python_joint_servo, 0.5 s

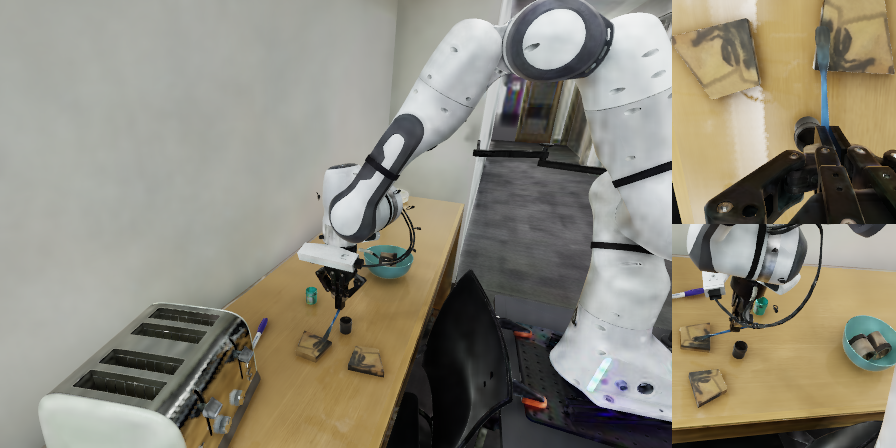R joints 16 28 -13 -127 16 151 81, 539 21 100, -3 4 -100, 100 -5 -3, 7. Camera 240 706 607, 39 -85 -37, -90 -43 2
arm.servo_j([0.278, 0.488, -0.230, -2.220, 0.279, 2.639, 1.422])
arm.gripper.move(0.007)

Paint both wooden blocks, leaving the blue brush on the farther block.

arm.servo_j([0.129, 0.549, -0.107, -2.122, 0.397, 2.589, 1.226])
arm.gripper.move(0.000)
